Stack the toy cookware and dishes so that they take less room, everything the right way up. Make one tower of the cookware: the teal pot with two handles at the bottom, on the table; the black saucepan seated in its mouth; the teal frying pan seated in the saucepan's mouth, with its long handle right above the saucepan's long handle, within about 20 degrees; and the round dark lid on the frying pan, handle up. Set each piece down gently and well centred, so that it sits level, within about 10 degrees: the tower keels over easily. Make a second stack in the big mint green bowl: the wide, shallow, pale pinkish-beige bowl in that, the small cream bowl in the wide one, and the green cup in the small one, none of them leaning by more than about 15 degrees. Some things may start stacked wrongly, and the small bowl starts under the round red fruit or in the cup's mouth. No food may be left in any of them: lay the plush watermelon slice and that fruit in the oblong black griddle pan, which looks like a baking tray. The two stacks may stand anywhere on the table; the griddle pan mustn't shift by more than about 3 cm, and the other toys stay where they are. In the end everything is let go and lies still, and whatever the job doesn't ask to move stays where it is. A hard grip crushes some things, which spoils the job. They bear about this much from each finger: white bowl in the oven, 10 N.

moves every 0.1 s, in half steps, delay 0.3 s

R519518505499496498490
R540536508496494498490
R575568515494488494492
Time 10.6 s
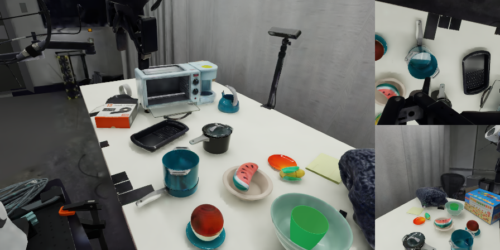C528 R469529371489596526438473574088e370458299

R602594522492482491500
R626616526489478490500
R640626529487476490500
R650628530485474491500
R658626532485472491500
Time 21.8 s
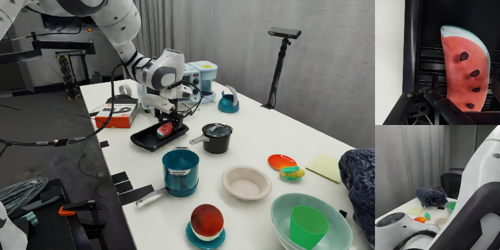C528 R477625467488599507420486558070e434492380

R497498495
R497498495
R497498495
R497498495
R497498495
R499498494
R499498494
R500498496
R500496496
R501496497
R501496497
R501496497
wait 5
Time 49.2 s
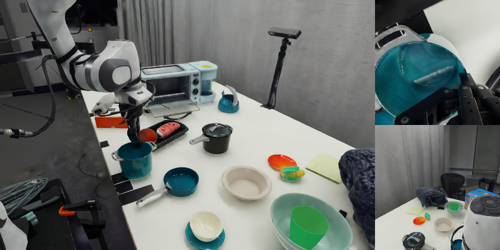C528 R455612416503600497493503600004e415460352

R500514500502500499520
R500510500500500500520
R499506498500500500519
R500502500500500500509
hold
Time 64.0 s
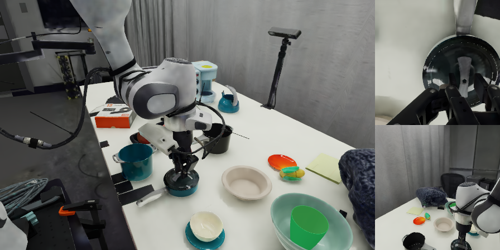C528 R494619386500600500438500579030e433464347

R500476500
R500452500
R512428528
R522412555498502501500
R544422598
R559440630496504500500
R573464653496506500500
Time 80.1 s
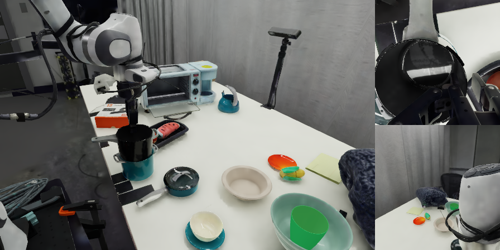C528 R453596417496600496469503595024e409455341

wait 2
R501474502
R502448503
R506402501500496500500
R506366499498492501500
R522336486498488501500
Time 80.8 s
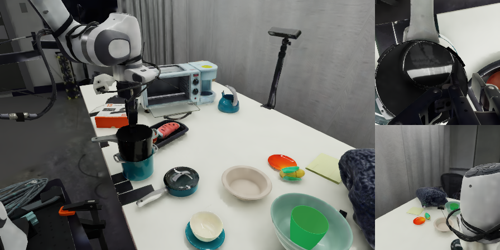C528 R453595417496600496469502595024e409454339

R537320473499484498500
R568360435499482498526
R594406400499482498526
R613480374496482498523
R617536362494480499513
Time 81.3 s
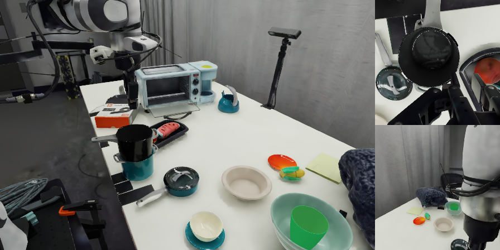C528 R456571416497600499463500593026e402451327

R604588371494480499500
R595618388496480498500
R577648415497480495500
R566666436497478495500
R553664456495480496500
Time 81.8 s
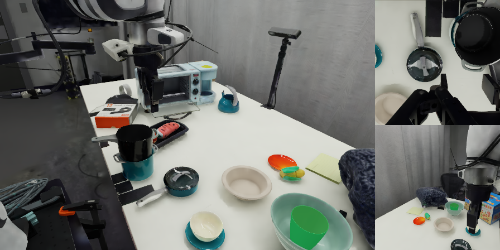C528 R475569394497600501453498588050e401451319

R546656467495482496500
R539624479496488498500
R534598486496492498500
R528562492
R522534498
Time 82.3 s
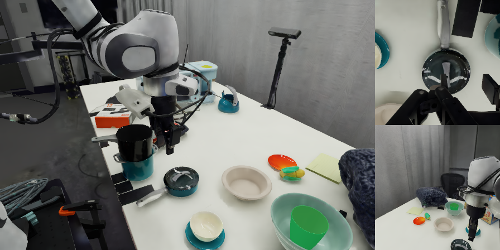C528 R483595383500600502443498582050e411453329

R520516502
R519508505
R519506505
R519506505
R517506504
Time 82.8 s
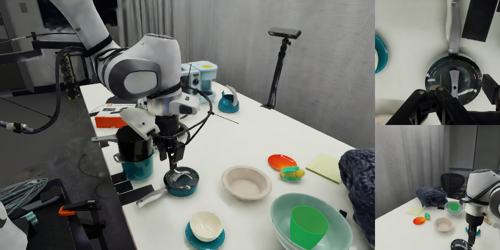C528 R485604381500600501441499580050e418455336

R513508502
R507508500
R502504499
hold
hold
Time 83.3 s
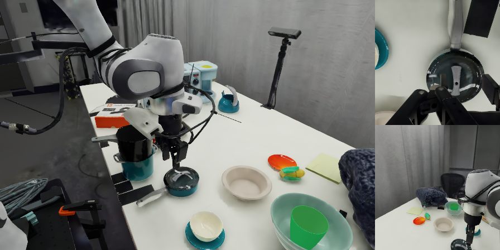C528 R487605382501600501440500580050e419456338

R497496499
R497496499
R497496499
R497496499
R497496499
R497496499
R497496499
R483512487
R469528477501498502500
R450552460501494502500
R438570449500494500500
R443576453501494497500
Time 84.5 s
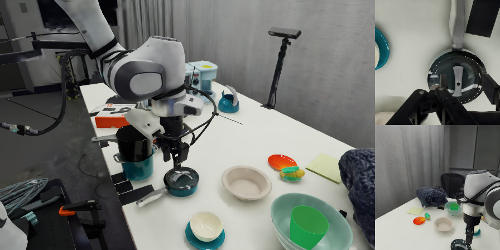C528 R487606381500600500440500580050e420456339

R453574461
R472568477
R487564487
R497560495
R501558497
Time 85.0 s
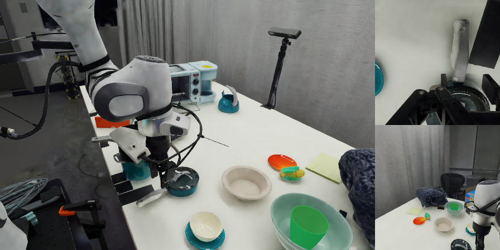C528 R478616374499600500438499578050e422458341

R503544501
R505532504
R506520506
R506512506
R506510506
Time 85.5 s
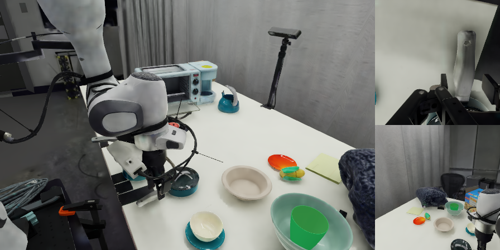C528 R476624372499600500437500578050e428462346

R505510504
R504510502
R501508502
R501506502
hold
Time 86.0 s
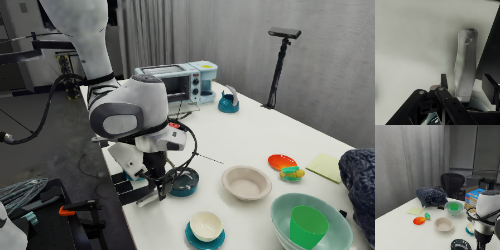C528 R476626372500600500437500578050e429463347

hold
hold
hold
hold
R499498498500500500460
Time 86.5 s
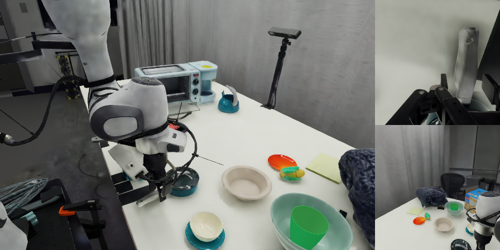C528 R477627373500600500437500578050e430463348

R499498498500500500460
R499498498500500500460
R499498498500500500463
R499498498500500500472
R499498498500500500473
R499498498500500500473
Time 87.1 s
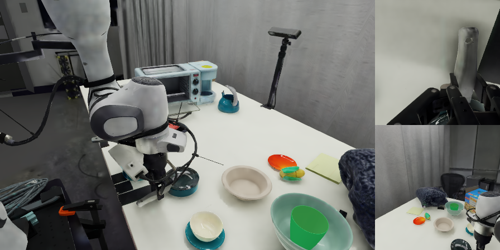C528 R477627373500600500437500578027e430463348

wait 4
R499472498
R499448498
R497406499
R489372502
R482348502
R475338501
R472336496502506503490
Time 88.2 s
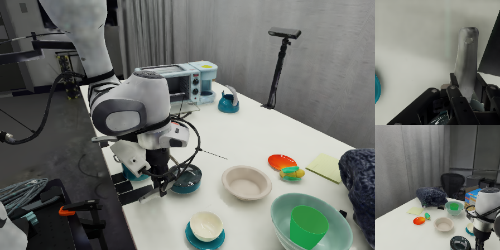C528 R479621372501600500437501578027e426461344

R472338493501510502490
R470344497498518501490
R468348498498526501490
R453372515497530499490
R442392531496530498490
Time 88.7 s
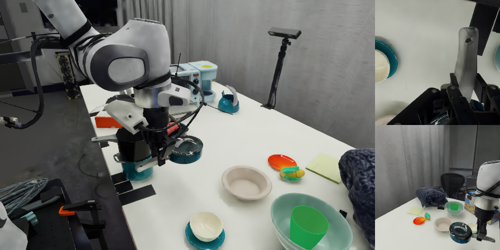C528 R478594374500600501438499579027e407452323

R427434545496530498490
R418468553494530499490
R407498559496532500490
R400516563497532502490
R402522565497532502490
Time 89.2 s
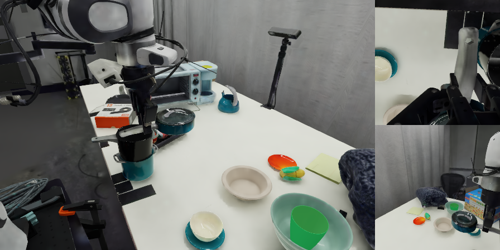C528 R470574380501600502451498587027e392451308

R409524565498530501490
R427522557499524498490
R440522548499516498490
R463516532500512500490
R481512519500508500490
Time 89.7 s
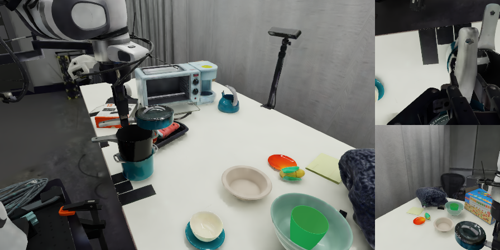C528 R452575392500600501467500594027e389451309

R493508511500506500490
R496508509
R495506508
R495506508
R495506508
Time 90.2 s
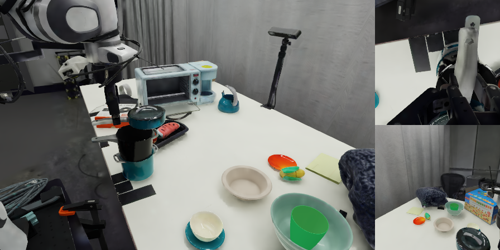C528 R447577396501600500470500596027e389451310

R497504507
R498502504
hold
hold
hold
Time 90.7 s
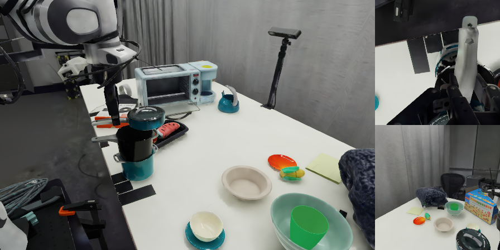C528 R446578397501600500472500596027e390451311

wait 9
R476504499
R454506498
R453506496
R448512492
R450512488
R452512487
R463516490
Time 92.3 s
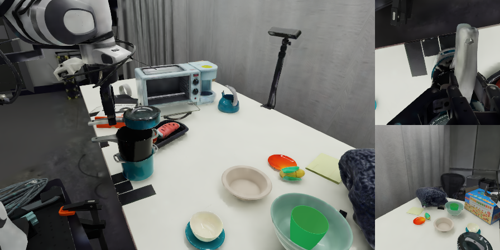C528 R442579399501600499471501596027e390451311

R473518491
R482520490
R488522491
R489524493
R490526495
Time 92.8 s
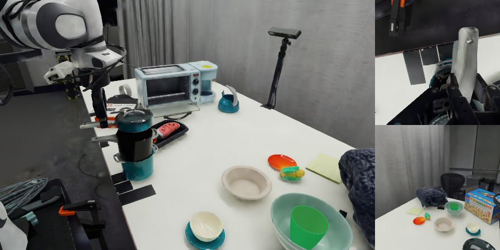C528 R437581398501600499471502596027e389451311

R490524495
R491520496
R491514496
R492510498
R492510498
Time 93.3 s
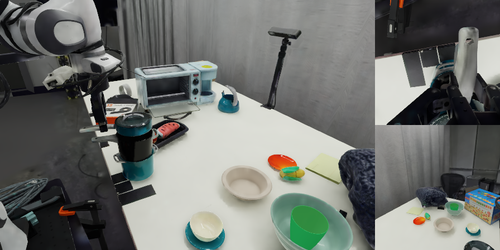C528 R436584398502600499471501596027e389451311

R492508498
R493508497
R495506496
R498502497
hold
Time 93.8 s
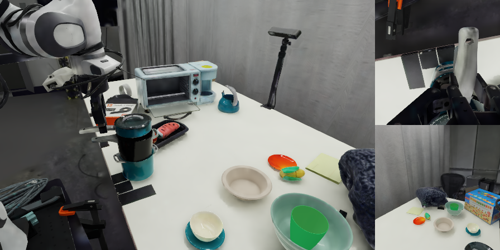C528 R436585398501600500472500596027e389451312

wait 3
R501502502
R501504502
R503508501
R502512499
R502514499
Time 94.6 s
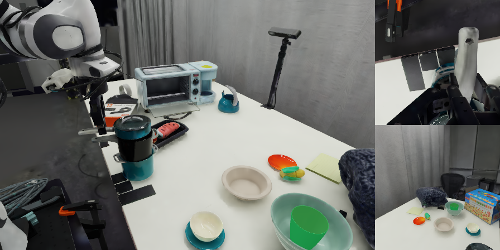C528 R435585397501600500473500596027e389451312

R502516499
R503512501
R503508501
R503506501
R502504499
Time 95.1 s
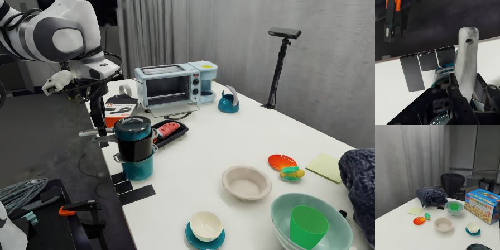C528 R435587397501600501473500596027e390451313

R503504501
R503504501
R503502501498500501519
R503502501500500500519
R503500501500500500519
R503498501500500500511
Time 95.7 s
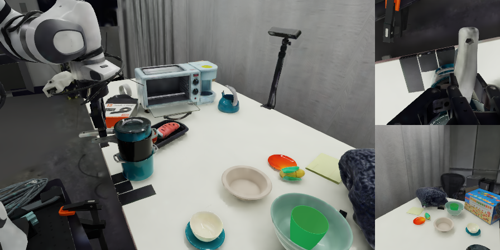C528 R435588397501600501473500596027e390451314

hold
hold
hold
hold
hold
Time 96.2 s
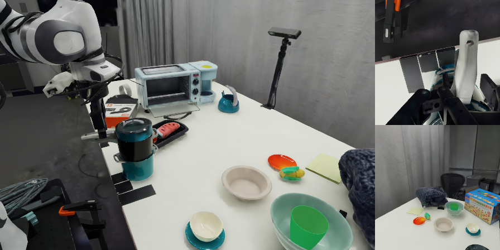C528 R435588397501600501473500596045e391451314

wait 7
R500474500500500500540
R500448500500500500540
R499416498500500500539
R498394497500500500530
R511386479502502499520
R522390463502502499511
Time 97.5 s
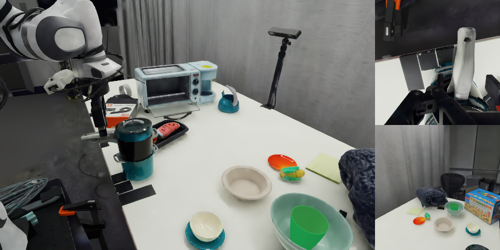C528 R436585398501600500472500596063e389451312

R557418428
R586446400
R612476377500504500500
R625498367
R631514370
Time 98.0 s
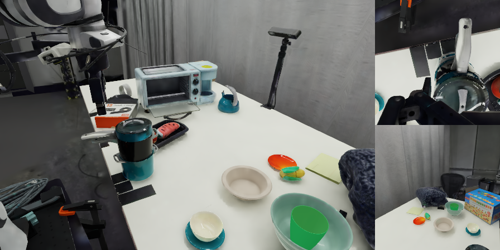C528 R441568394501600500473500596088e382454302

R634522378
R643530396499502498500
R656534414
R669538431
R678542442496502500500
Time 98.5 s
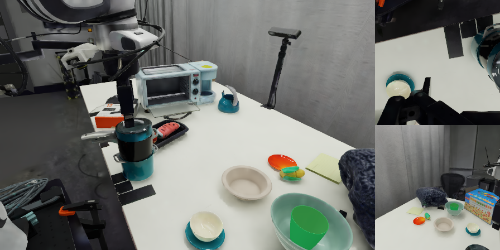C528 R465566371500600501475499597088e381454300

R686546447494502501500
R691550448494502501500
R692552450
R693552452
R695552451494502499500
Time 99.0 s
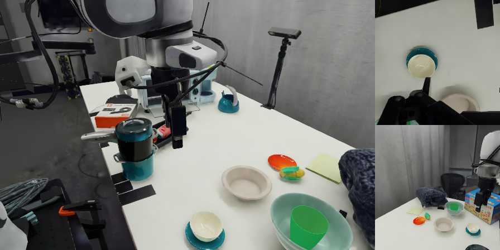C528 R494571358500600502477498597088e397451311

R695550451
R697550450
R696550448494502499500
R691558448
R682564449495502503500
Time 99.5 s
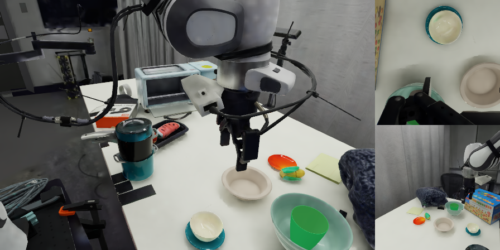C528 R526578348500600502479498598088e423456328

R663572459
R643580469
R610572480497502502500
R584560488
R555534497
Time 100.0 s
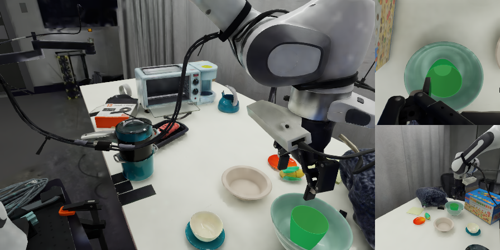C528 R557588338501600501480499598088e447471337

R534512502
R519496505
R510490505
R507490503
R504492502
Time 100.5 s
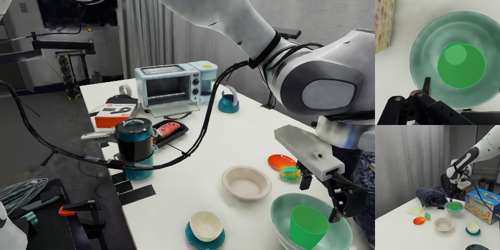C528 R569598335500600500481500598088e459484338

R503494501
hold
hold
hold
hold
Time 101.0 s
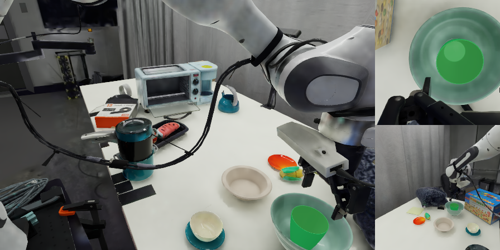C528 R570597335500600500481500598088e460484338

R492528498
R487548498
R486552497
R489550497
R492544498
R496538500
